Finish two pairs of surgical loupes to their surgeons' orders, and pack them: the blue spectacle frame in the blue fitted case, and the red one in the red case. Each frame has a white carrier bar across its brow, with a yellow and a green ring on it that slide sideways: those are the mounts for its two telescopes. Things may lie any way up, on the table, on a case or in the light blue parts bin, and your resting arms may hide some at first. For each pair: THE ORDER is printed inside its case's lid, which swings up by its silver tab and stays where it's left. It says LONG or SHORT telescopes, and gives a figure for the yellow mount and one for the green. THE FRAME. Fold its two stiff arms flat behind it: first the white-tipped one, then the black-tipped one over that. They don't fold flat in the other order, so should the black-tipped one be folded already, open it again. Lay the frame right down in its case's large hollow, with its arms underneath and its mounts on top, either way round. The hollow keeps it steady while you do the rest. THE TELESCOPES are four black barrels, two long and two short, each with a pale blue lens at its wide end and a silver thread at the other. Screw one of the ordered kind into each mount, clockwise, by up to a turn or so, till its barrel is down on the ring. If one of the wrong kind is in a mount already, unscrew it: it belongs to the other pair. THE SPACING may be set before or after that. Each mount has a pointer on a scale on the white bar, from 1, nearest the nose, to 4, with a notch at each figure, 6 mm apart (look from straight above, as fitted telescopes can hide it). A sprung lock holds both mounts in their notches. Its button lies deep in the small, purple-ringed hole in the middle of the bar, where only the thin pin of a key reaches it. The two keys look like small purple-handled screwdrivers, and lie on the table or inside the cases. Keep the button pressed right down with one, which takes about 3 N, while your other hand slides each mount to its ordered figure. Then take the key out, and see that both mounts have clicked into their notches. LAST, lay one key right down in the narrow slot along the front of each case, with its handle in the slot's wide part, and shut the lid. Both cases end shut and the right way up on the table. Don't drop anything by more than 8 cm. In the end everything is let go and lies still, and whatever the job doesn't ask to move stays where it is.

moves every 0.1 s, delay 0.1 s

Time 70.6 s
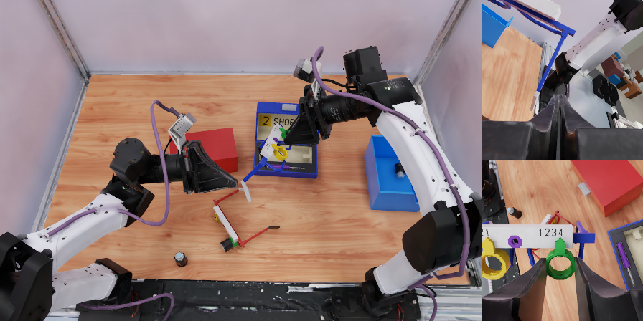C558 R518662372413547513531533589029 L492663345600490501494435424000

R500500498 L500503500
L500503500
R500502501 L500503500
R500503501 L500503500
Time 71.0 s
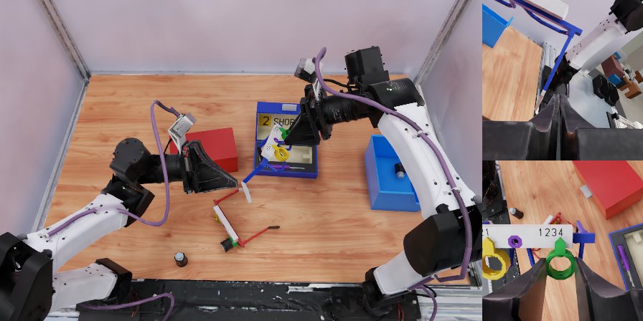C558 R518662371412547512530533590029 L492663345600490501495435424000

R500502501 L500503500
R500502501 L500503500
R500502501 L500503500
R500502501 L499502500
R500502501 L499502500
R500502501
R500502501
R500502501
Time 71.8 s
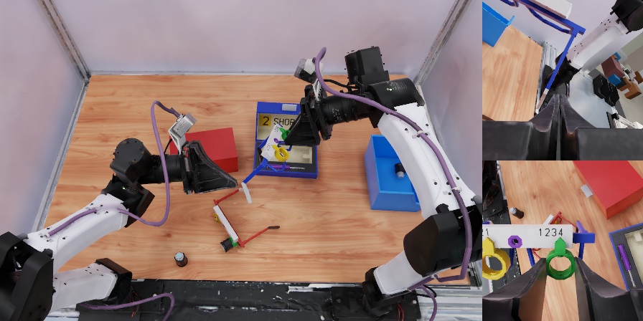C558 R518662371412547512530533589029 L492664345600491502495434425000

R500502501
R500502501
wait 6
L509501497499499501500
L517502495497498503500
L524501492498499503500
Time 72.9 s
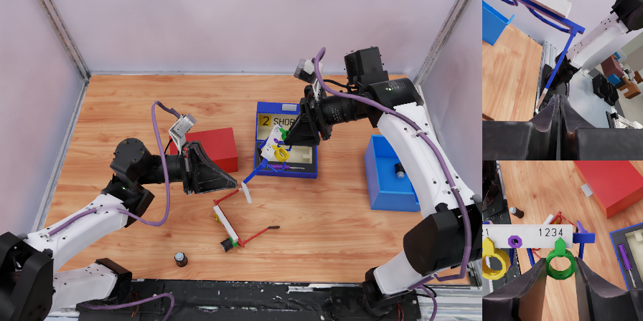C558 R518662371412547512530534589029 L494666343600493501496431427000

L527497492
L519489497506498499500
L512483501509498497500
L509484514511499495500
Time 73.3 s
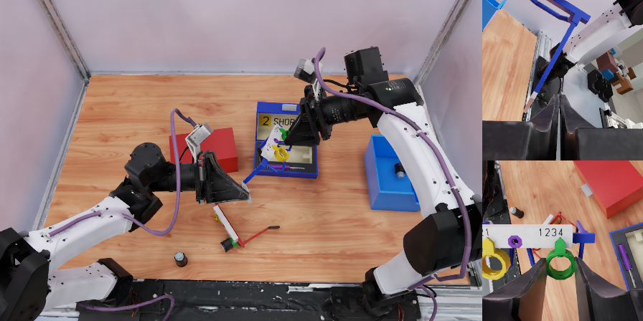C558 R518662371412547512530534589029 L498667340600495499496430429000

L509486523512500494500
L515488534511500494500
L518485539511500494500
L523479540508498496500
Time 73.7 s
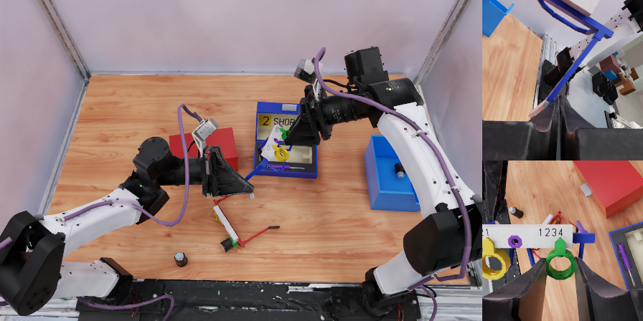C558 R519662371413547512530533589029 L503670349600496499497430429000

L527476540504496498500
L526470531504496498500
L524468523504497498500
L516472513506498497500
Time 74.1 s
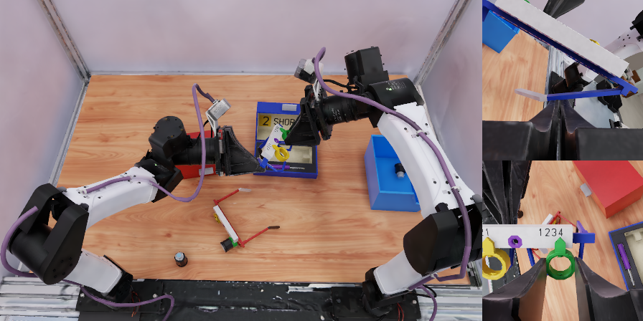C558 R519662371413547512530533589029 L509665357600496501497430429000

L511476504508500496500
L496481503509501495500
L484483505511502495500
L484491518511502495500
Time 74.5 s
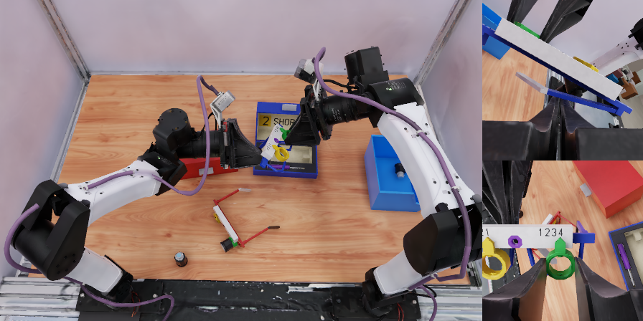C558 R519662371413547512530533589029 L509663358600495500497431428000

L487500528510501495500
L495504524508502496500
L503509527506503497500
L507504529508503496500
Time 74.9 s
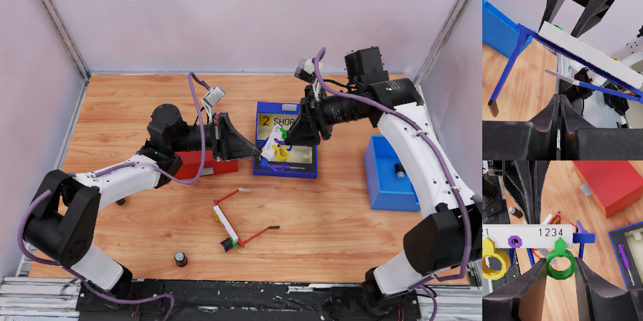C558 R519662371413547512530533589029 L505669366600495501497431428000

L508497529510502495500
L508500533509501495500
L507502534509501496500
L507499531509501496500
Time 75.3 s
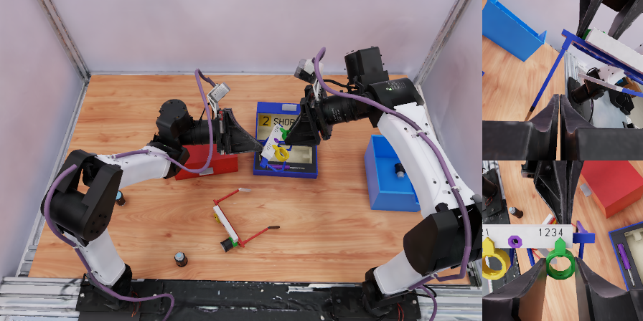C558 R519663372413547513531533589029 L507675377600494499495433426000

L509503533508500496500
R498498497 L511508536507498496500
R497497495 L510506533506497497500
R495495491498497503490 L512505520504494497500
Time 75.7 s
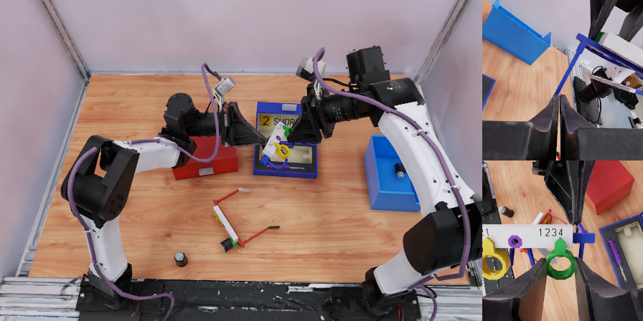C558 R521665375416551518537529588029 L510678382599492493490435424000

R492492487497495505490 L514502506502491497500
R491490486497495506490 L513502503501491498500
R491490486497495506490 L511505503499492500500
R491489488499495506490 L506500498498492500500
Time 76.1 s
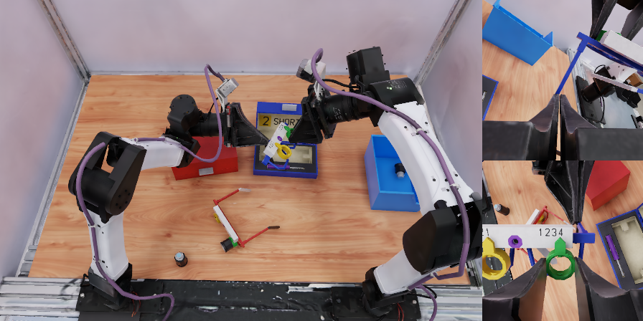C558 R522666374416552517537531588029 L511680381599492493489435424000

R491488490500495506490 L502496492499491500500
R491487491500495506490 L499492483498491501500
R492487494501496506490 L498488476497491501500
R495489498502498504490 L502480474498493501500
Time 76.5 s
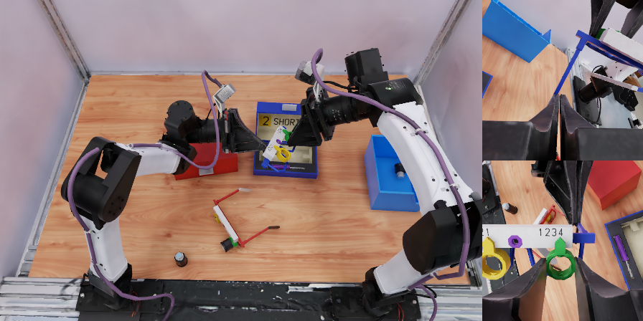C558 R519664371413547510530536588029 L509678374600493497493432427000

R499493502503500501490 L506474475500494501500
R504499507504503498490 L510469485501494500500
R507504511504505495490 L513467491502495500500
R509508515504506493490 L515471496502496500500
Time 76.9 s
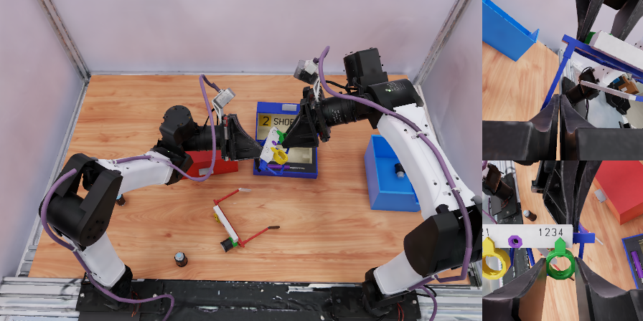C558 R516660368409541507524538590029 L510671367600494500495431428000

R509511515503506493490 L516470500503497500500
R509511515503506493490 L512469501506498498500
R509511514502506493490 L508469499509499496500
R507511512502505493490 L504473498510500496500
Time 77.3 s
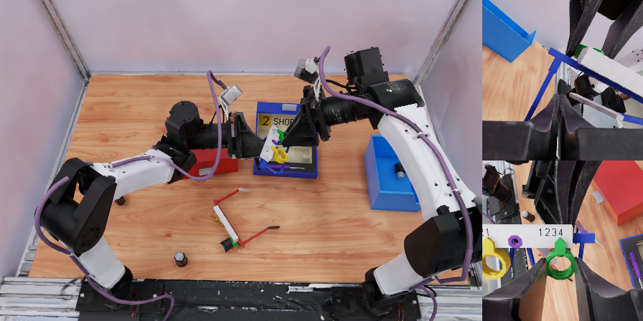C558 R517660369410543509526536590029 L513669367600496500497429430000

R506509510501504495490 L504476498509500496500
R505507507500503496490 L504477498509500496500
R503505504 L504477498509500496500
R502503502 L496480497511501495500
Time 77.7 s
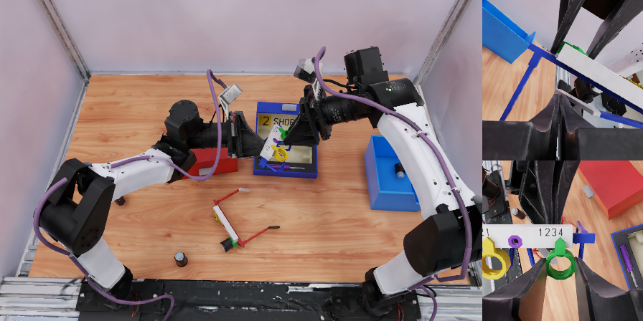C558 R518662371413547512531534589029 L513669367600496501497429429000

L490483496512501494500
L488485496512501494500
L487490495510502495500
L487496495508502496500
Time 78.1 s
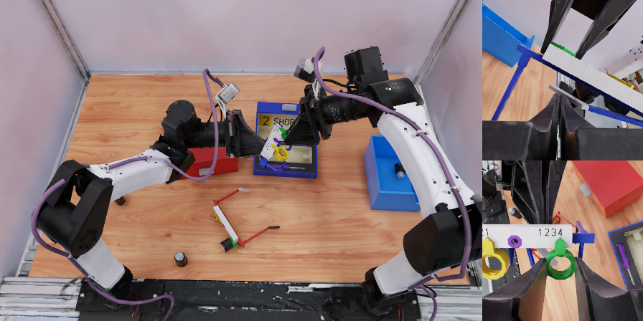C558 R518662372413547513531533589029 L511666367600493500495433426000

R499500498 L488500496506501497500
R499500498 L489502496505501498500
R499500498 L490501496505501498500
R499500498 L492498497505501498500
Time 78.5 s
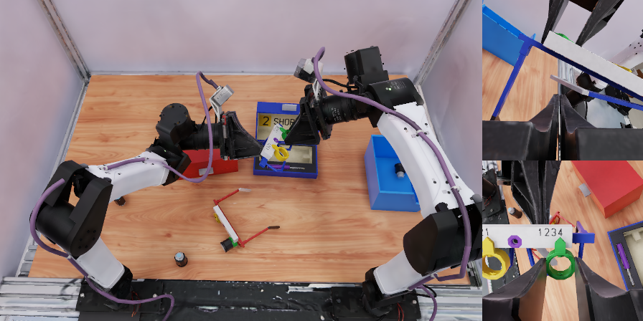C558 R518662372413547513531533589029 L508669367600493499494434425000

L494499499503499499500
L496500501500498499500
L497500500
L497499500
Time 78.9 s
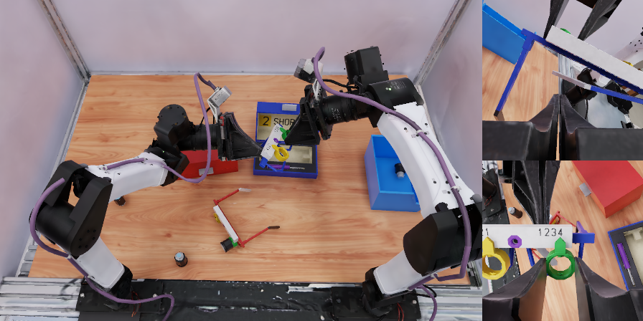C558 R519662372413547513531533589029 L508669366600493499495434425000

L498498500
L498497500
L498497500
L498497500
L498497500
L498496501
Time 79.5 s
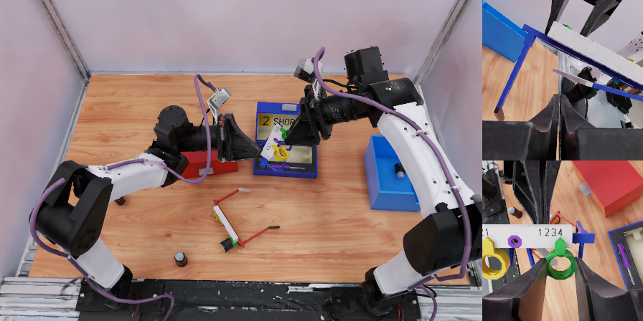C558 R519662372413547513531533589029 L508670366600493499495434425000

L499496501
L499497501
hold
hold
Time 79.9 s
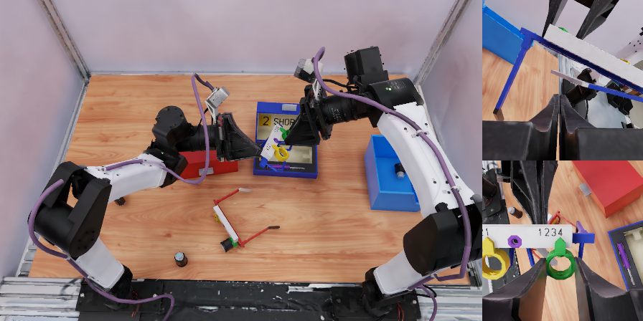C558 R519662372413547513531533589029 L507668366600491500494435424000

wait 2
L492498507502501500500
L484495512504502499500
L486501525504503499500
L494506533503504499500
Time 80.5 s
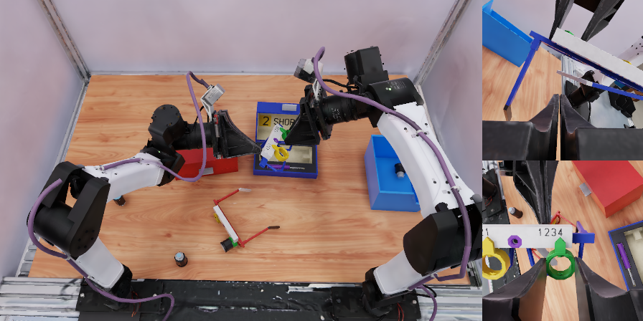C558 R518662372413547513531534589029 L503668371600491503497436423000

L503510530502505499500
L508515532501504500500
L510514533501502499500
L511510535503501498500
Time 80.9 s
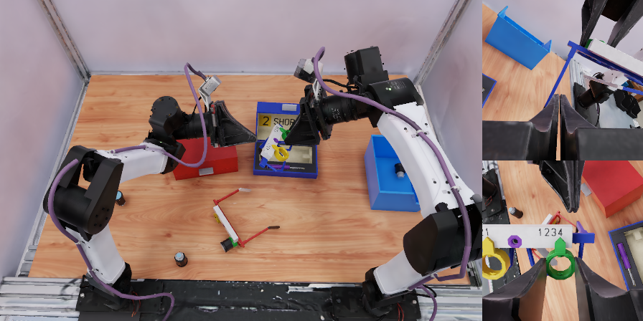C558 R518662371413547512531534589029 L504672381599490502495436423000

L517513528502500498500
L522515518501499498500
L526513502
L528510491501499499500
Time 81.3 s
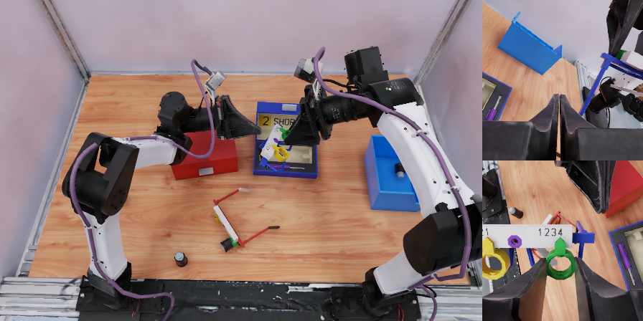C558 R518662371413547512531534589029 L507677388599489504496436423000

L523508487499502500500
L515511490498503502500
L503508488499501502500
L497504483
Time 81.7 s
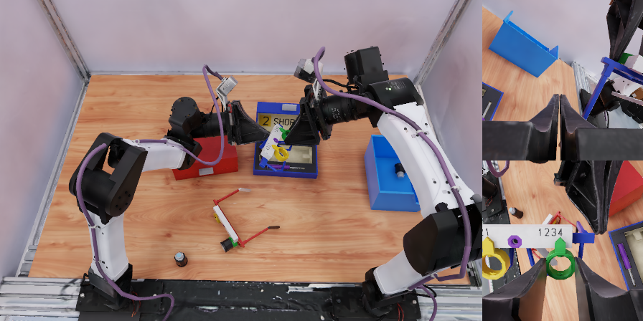C558 R518662371413547512531534589029 L512677384599488502494436424000

L493501473497499502500
L493490468498498502500
L498478466
L504473466
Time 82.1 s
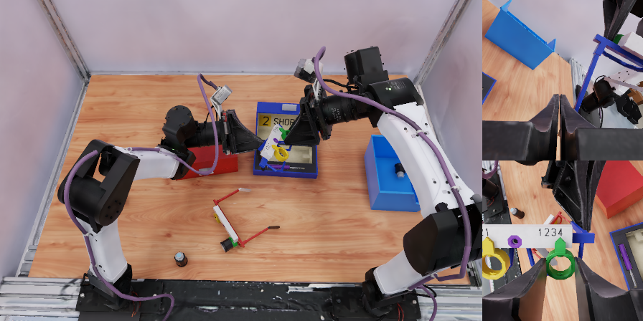C558 R518662371412547512530534589029 L509675374599490505497433426000

L510472474
R501501501 L514477482499501503500
R501501501 L516481490498501503500
R501501501 L517481495499501503500
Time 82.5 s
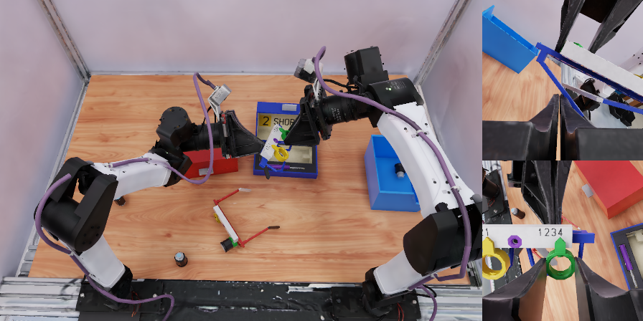C558 R518662371412546512530534589029 L511668369599491505498432427000

R501501501 L514479496503503501500
R501501501 L510479495506504499500
R501501501 L507483495506503498500
L506484495507503498500
